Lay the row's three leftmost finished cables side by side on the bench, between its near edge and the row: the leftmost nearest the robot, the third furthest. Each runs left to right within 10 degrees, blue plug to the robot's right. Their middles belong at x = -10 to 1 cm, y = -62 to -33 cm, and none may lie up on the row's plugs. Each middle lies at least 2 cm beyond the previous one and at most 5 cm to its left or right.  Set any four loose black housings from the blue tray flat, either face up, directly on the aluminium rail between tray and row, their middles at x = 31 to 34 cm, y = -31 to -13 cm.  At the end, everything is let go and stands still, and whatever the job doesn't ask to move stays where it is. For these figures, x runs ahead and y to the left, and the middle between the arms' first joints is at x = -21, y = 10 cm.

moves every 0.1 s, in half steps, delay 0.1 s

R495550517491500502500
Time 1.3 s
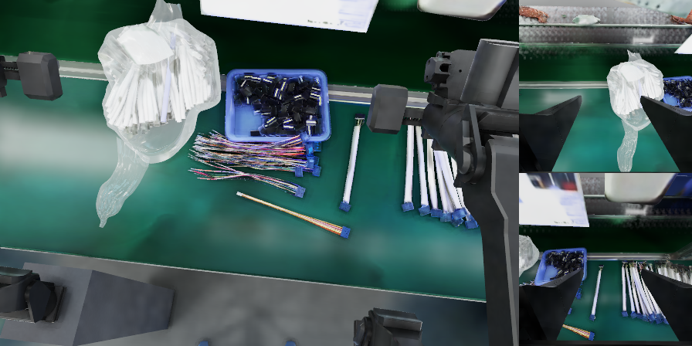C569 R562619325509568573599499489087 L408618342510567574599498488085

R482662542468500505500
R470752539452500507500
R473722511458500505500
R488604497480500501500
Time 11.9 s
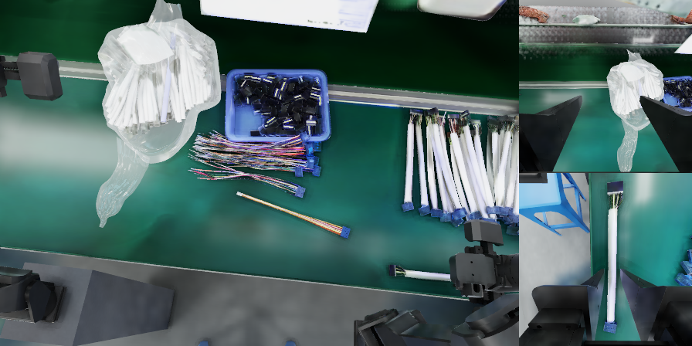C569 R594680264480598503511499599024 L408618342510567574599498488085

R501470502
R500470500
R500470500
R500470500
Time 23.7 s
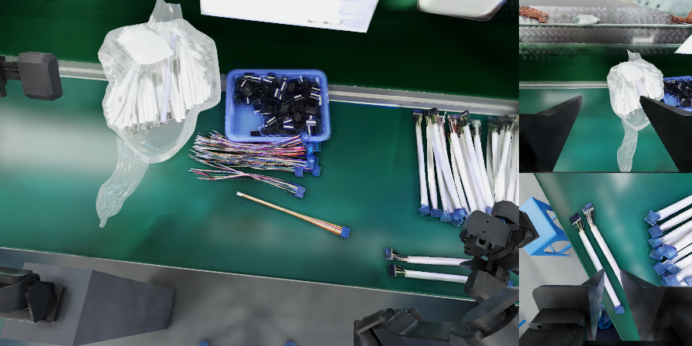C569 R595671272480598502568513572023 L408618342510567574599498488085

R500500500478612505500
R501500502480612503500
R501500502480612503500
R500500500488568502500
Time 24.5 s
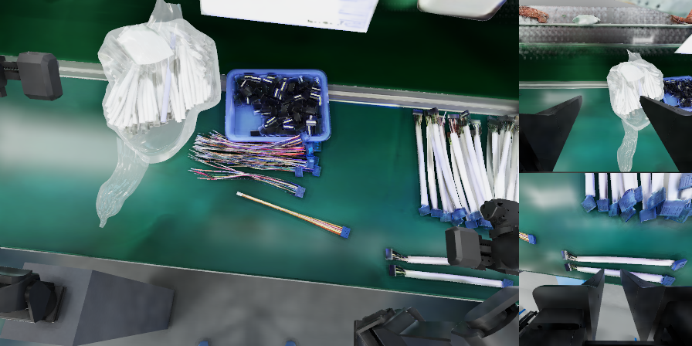C569 R595671272479598501597521490023 L408618342510567574599498488085

R504504515500500497500
R513508551504500489500
R521512601512500480500
R517514647520500474500
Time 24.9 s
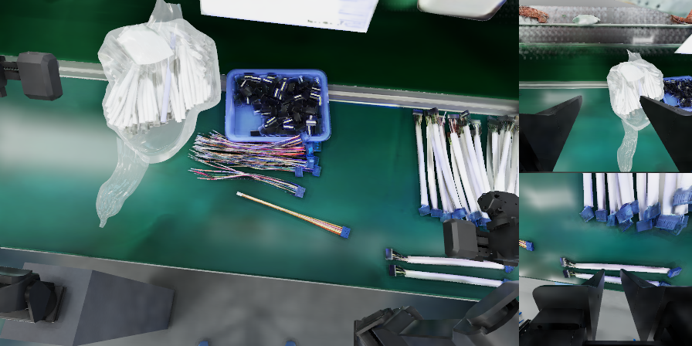C569 R597673281486599504599514490023 L408618342510567574599498488085

R498510678529500475500
R473506688533500481500
R451500677533500487500
R445496643529498492500
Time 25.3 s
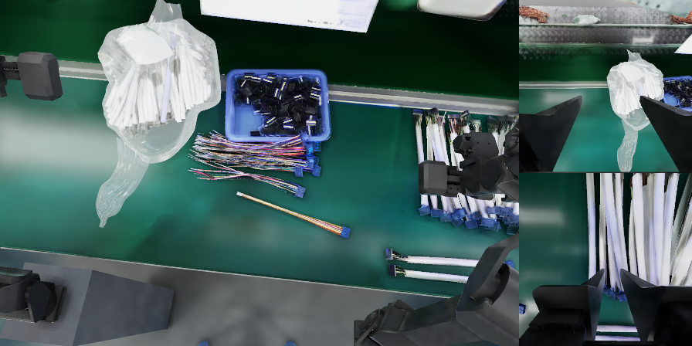C569 R593676317501597524600501492023 L408618342510567574599498488085

R458496589519498498500
R483500534507500499500
R499500508
hold
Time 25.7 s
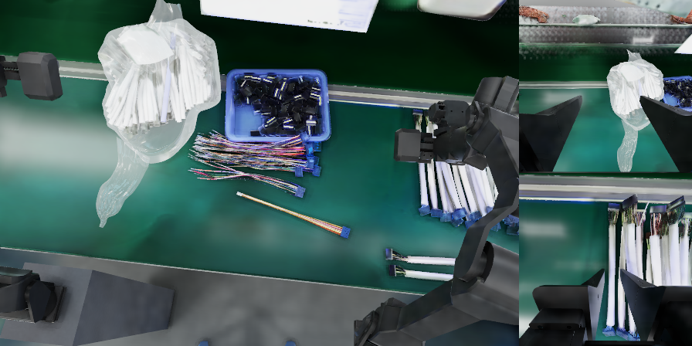C569 R588676328502595531600500493023 L408618342510567574599498488085

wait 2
R498510494493500501500
R497522490486502501500
R497528487481502502500
R496526488483502501500
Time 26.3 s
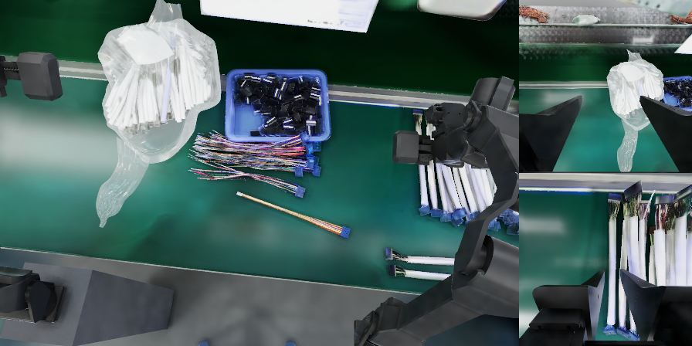C569 R587679327502597524600500492023 L408618342510567574599498488085

R498524494490502500500
R500526500
R501518502
R500510500
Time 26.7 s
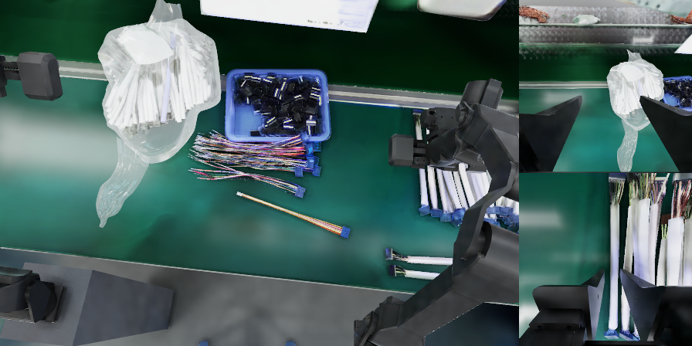C569 R587684326502598519600499491023 L408618342510567574599498488085

R500502500500500500483
R500502500500500500483
R500500500500500500495
hold
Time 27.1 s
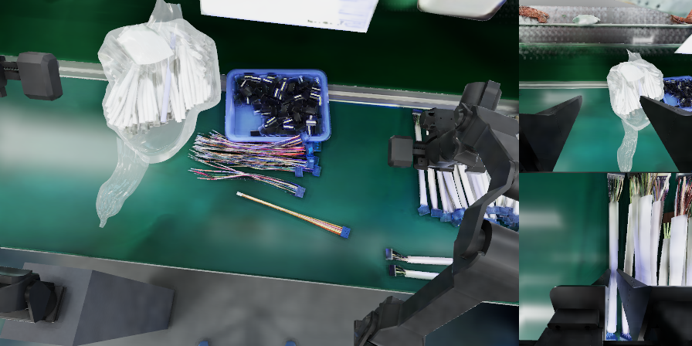C569 R587684326502598519600499491006 L408618342510567574599498488085

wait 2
R500488500500500500506
R499476498
R499470498
R500468500
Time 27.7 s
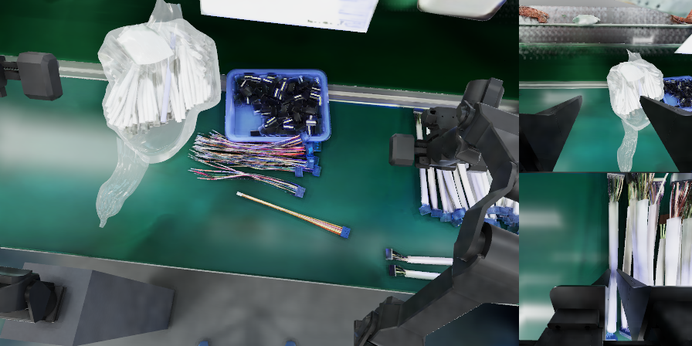C569 R587681326502598519600500491006 L408618342510567574599498488085

R500472500
R500472500
R500472500
R500468500
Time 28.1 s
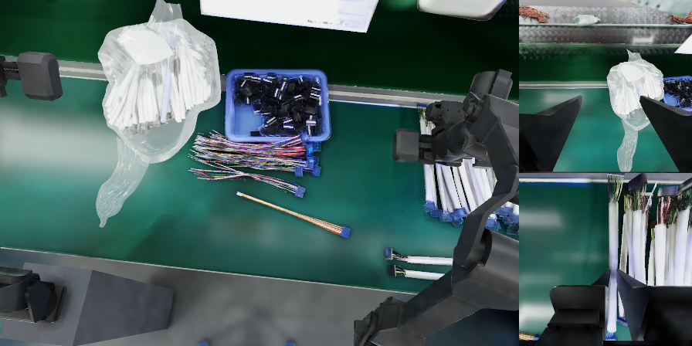C569 R587675326502598519600500491006 L408618342510567574599498488085

R500468500
R500472500
R500484500500456490500
R500496500498412478500
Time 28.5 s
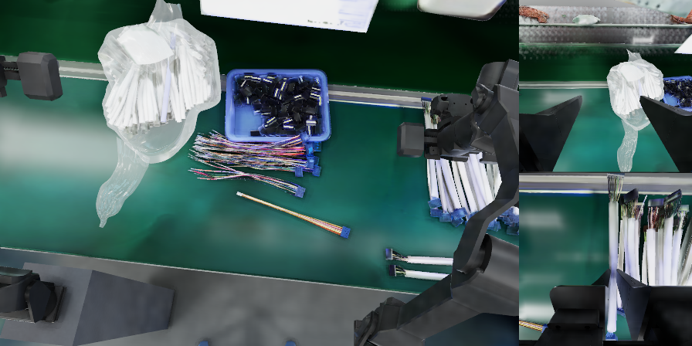C569 R587670326502598519600498498006 L408618342510567574599498488085

R500500500496390472500
R500498500496390472500
R500496500499392473500
R500498500498390471500
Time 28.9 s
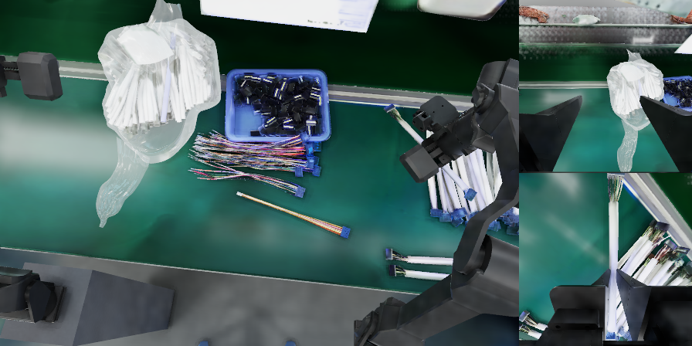C569 R588670325502598520570484570006 L408618342510567574599498488085

R500498500496390472500
R500500500496392472500
R500498500498434484500
R500500500499480496500
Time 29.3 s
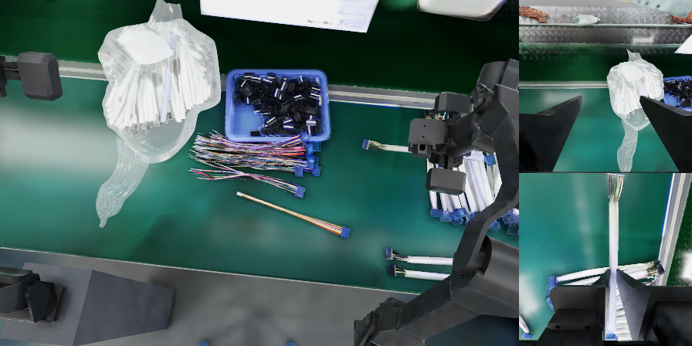C569 R588670325502598521506479598006 L408618342510567574599498488085

hold
hold
hold
hold
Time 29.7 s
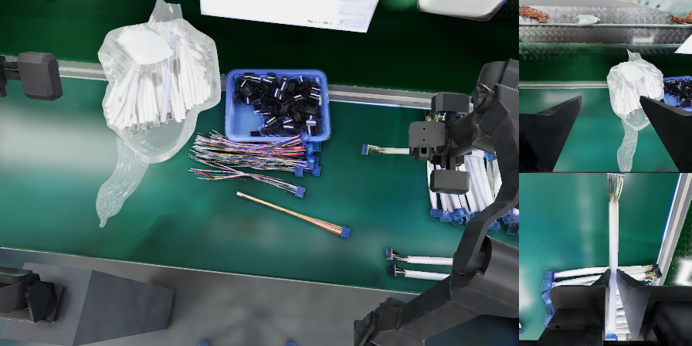C569 R588670325502598521509479597006 L408618342510567574599498488085

R511504478496498501500
R538512426488498504500
R557522360477500513500
R551526319473500521500
R527520315477498526500
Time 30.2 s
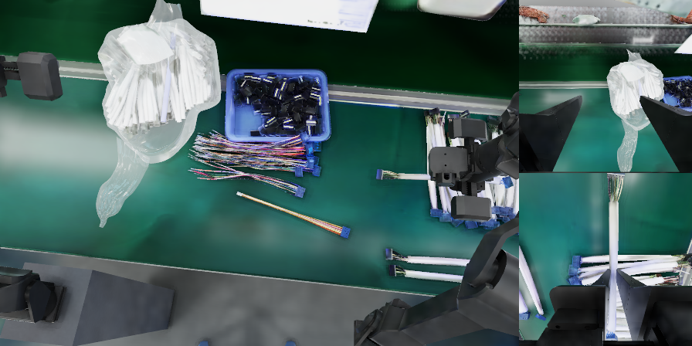C569 R596672307496599511510489599006 L408618342510567574599498488085

R502514345486498527500
R493508401492500519500
R495502461499500508500
R497500492
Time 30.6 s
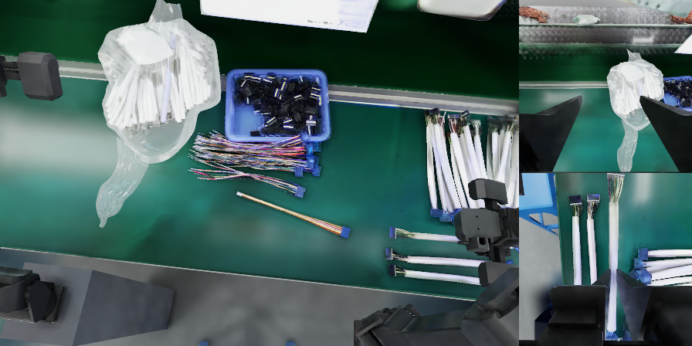C569 R596674280479598502510500600006 L408618342510567574599498488085

hold
hold
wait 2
R500512500
R501524502
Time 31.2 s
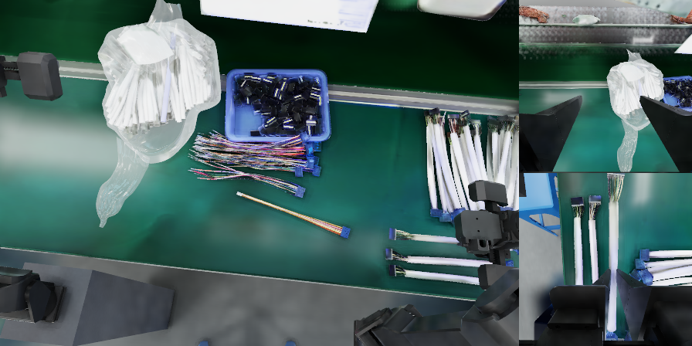C569 R596675280479598503510499600006 L408618342510567574599498488085

R501530502
R500530500
R501530502
R500518500
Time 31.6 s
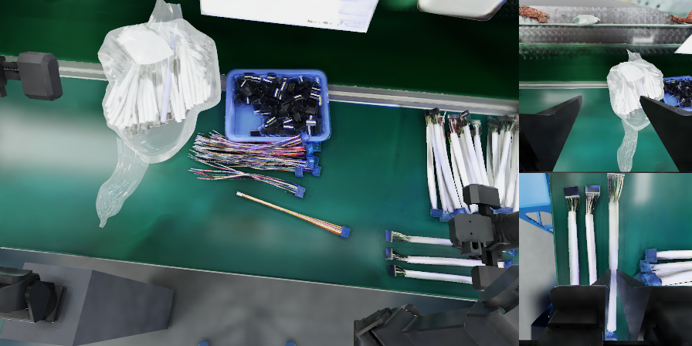C569 R596680280479598503510499600006 L408618342510567574599498488085

R500514500
R500514500
R500512500498500501519
R500504500500500500518
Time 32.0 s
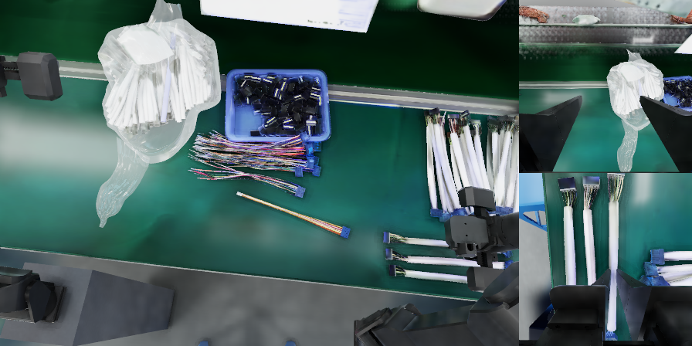C569 R596683280479598503510499600010 L408618342510567574599498488085

R501500502500500500510
hold
hold
hold
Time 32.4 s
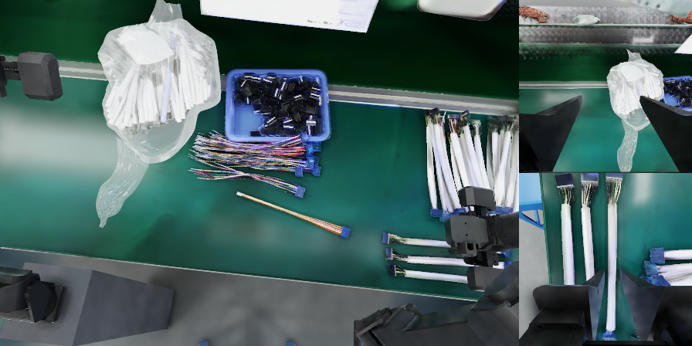C569 R596683280479598503510499600023 L408618342510567574599498488085

hold
R500488500500500500505
R500476500500500500505
R500470500
R499470498
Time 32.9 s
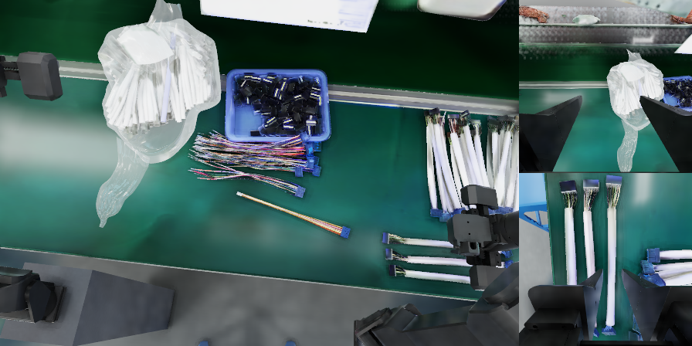C569 R596680280479598503509499600028 L408618342510567574599498488085

R499470498
R500472500
R500472500
R500472500
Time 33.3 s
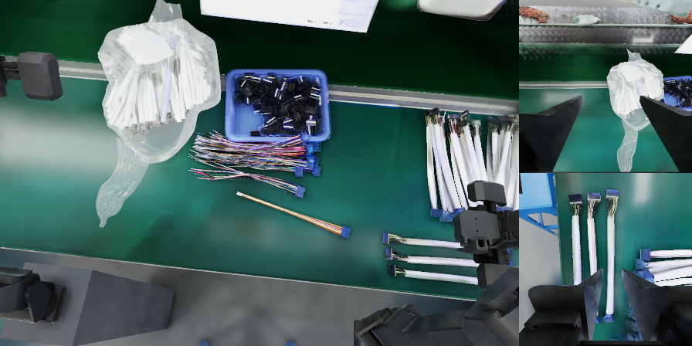C569 R596675280479598503509499600028 L408618342510567574599498488086

R499470498
R500470500
R500470500
R500472500
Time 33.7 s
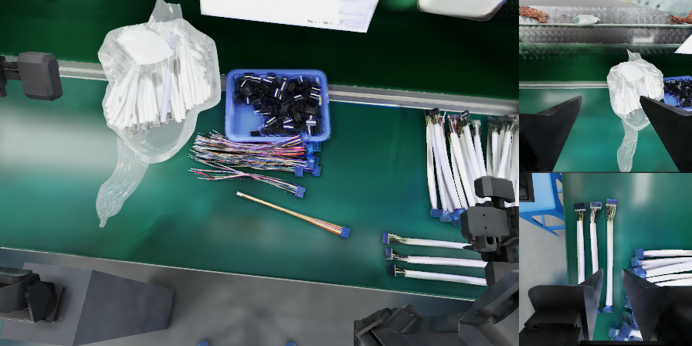C569 R596668280479598503509499600028 L408618342510567574599498488086

R499484498491548502500
R500494500482594504500
R500500500478618505500
R502500499477616503500
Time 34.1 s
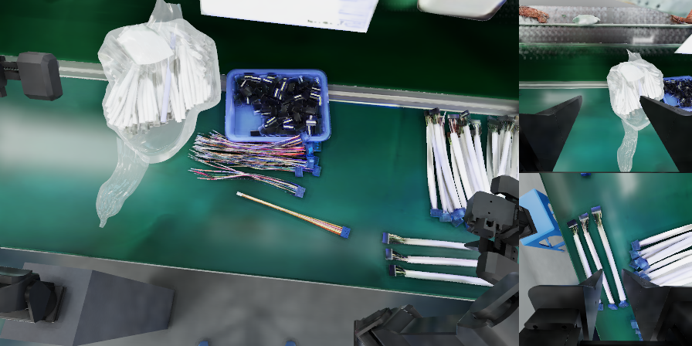C569 R596666280479598502557510581028 L408618342510567574599498488086

R500500500478616505500
R500500500478616505500
R500500500487570503500
R501500502496522501500
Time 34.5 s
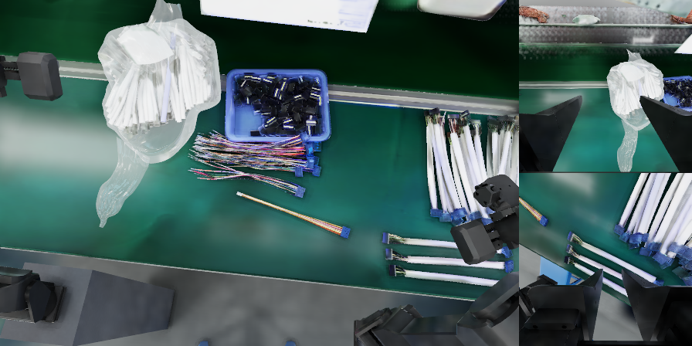C569 R595666280479598501596520520028 L408618342510567574599498488086

hold
hold
hold
hold
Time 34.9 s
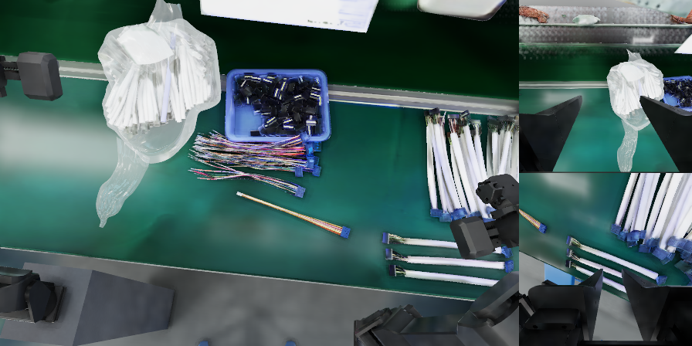C569 R595666281479598501595520523028 L408618342510567574599498488086

R500502503
R501506514501502494500
R498510532500502490500
R496514549502502486500
R489518567505504483500
R483518582509506480500
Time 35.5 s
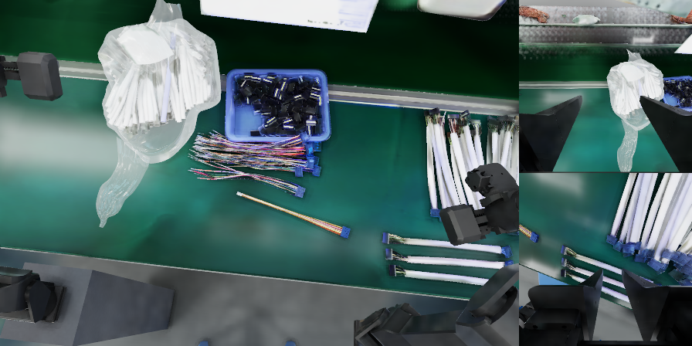C569 R595669290489599503597510522028 L408618342510567574599498488086

R472518594514508479500
R460516604517508479500
R446514612522508480500
R428510616528508483500
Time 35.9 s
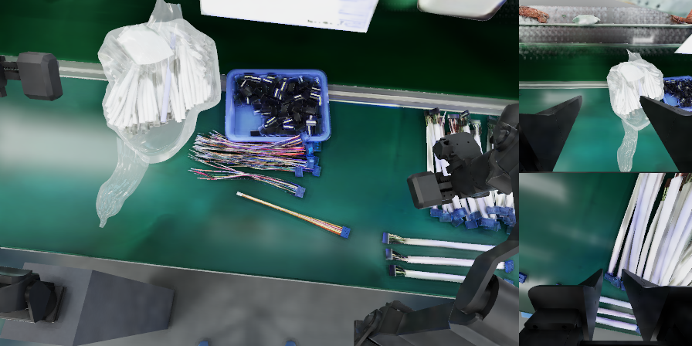C569 R588672307502599512598496518028 L408618342510567574599498488086

R410506612533510490500
R395502606535510495500
R383498598536508500500
R375492587535508505500
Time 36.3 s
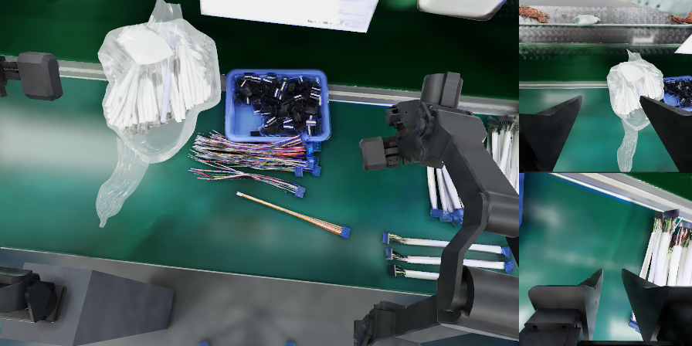C569 R570674329512594532598485509028 L408618342510567574599498488086

R369488573534508511500
R373486555534508517500
R380486539529504518500
R392488527524502517500
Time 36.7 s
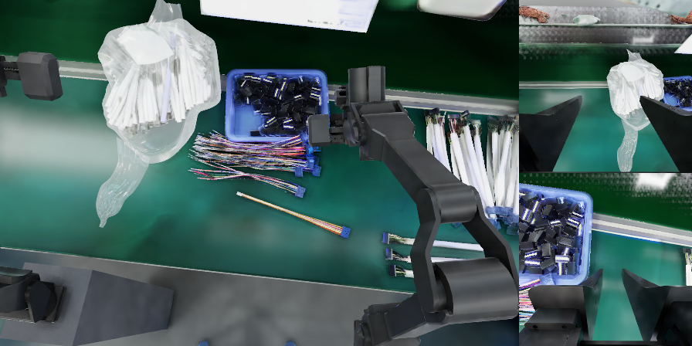C569 R545672343508585553600490501028 L408618342510567574599498488086

R410488518520502515500
R433492509514502512500
R461494505509502508500
R484500502
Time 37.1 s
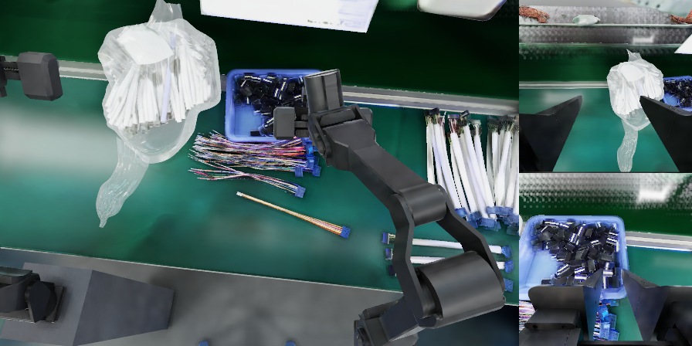C569 R528670347501577563600500498028 L408618342510567574599498488086

hold
hold
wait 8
R501508504
R499516508
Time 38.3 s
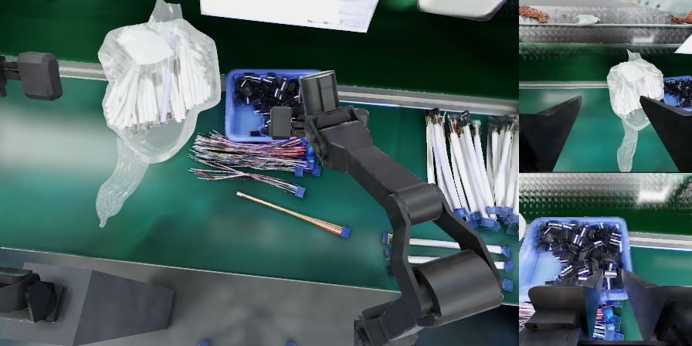C569 R528671347502577564600500498028 L408618342510567574599498488086

R500518510
R499518508
R499510506
R498510501
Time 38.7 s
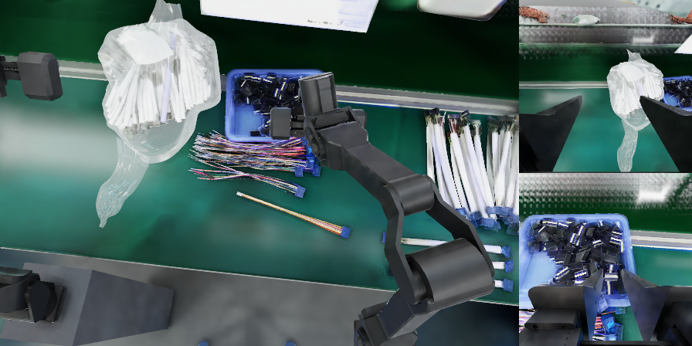C569 R528674349502577564600500497028 L408618342510567574599498488086

R500512500
R500512500
R500506500
hold
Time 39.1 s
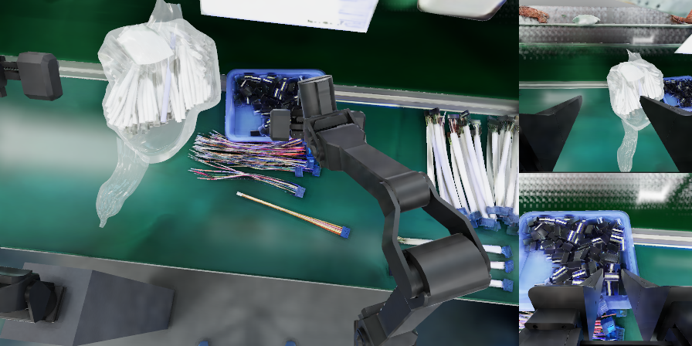C569 R528676349502577564600500497028 L408618342510567574599498488086

R499502498500498500486
R499502498500498500486
hold
hold
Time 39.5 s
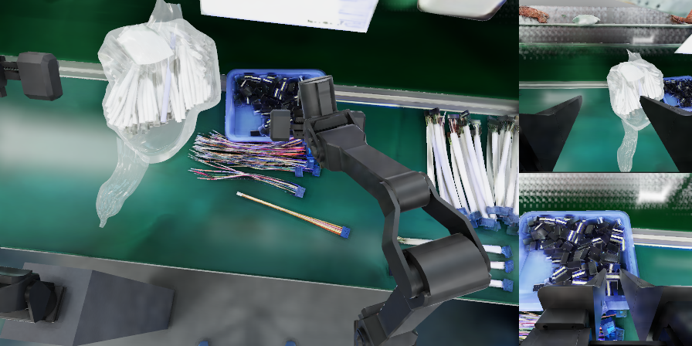C569 R528676349502577564600500498018 L408618342510567574599498488086

hold
R499488496500500500506
R501478492
R501470492
R498470491
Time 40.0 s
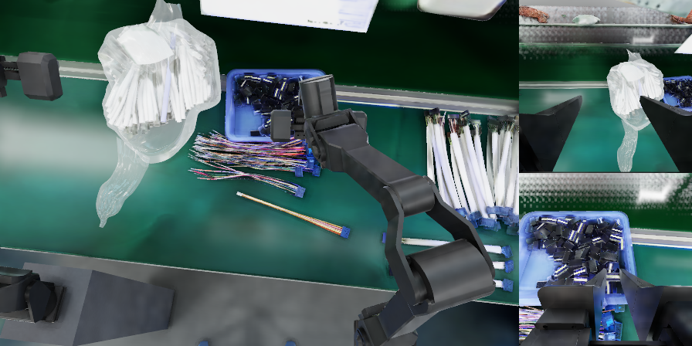C569 R528674348502577563600499498018 L408618342510567574599498488086

R499478496
R499488498
R498496501
hold
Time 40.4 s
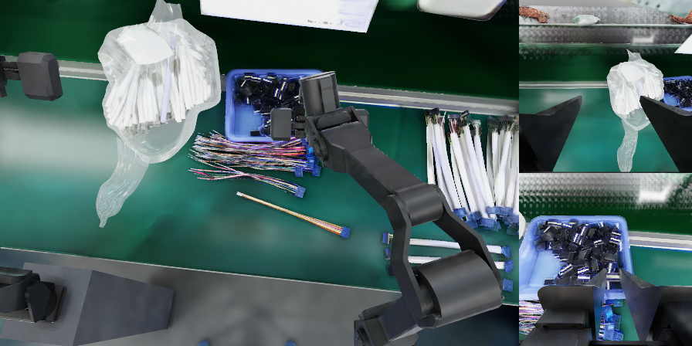C569 R528671347501577563600499498018 L408618342510567574599498488086

hold
R500496503
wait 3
R513502510
R546504535500502500500
